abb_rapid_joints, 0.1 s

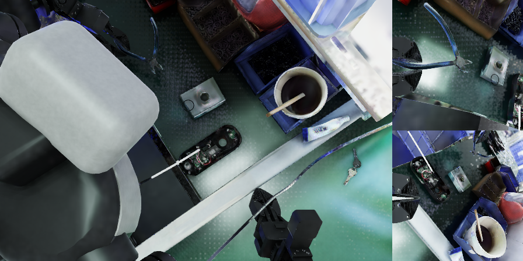R joints 24 -22 -17 -139 11 53 82, 295 -206 163, 28 70 -66, 81 -54 -24, 0. L joints 50 27 26 -131 -19 13 -61, 232 309 70, 35 -43 -83, -90 -41 -17, 11. Camera 132 -191 1111, 13 19 -97, 83 -56 0
T_ROB_R: MoveAbsJ [23.8,-22.2,-17.4,-139.1,10.6,52.8,82.0], vmax, fine, tool0;
T_ROB_R: g_MoveTo 0.0;
T_ROB_L: MoveAbsJ [49.9,27.3,25.5,-130.5,-18.6,13.2,-61.4], vmax, fine, tool0;
T_ROB_L: g_MoveTo 11.3;

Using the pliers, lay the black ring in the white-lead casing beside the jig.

T_ROB_L: MoveAbsJ [52.4,29.8,26.3,-128.6,-22.8,-7.5,-52.6], vmax, fine, tool0;
T_ROB_L: g_MoveTo 0.0;
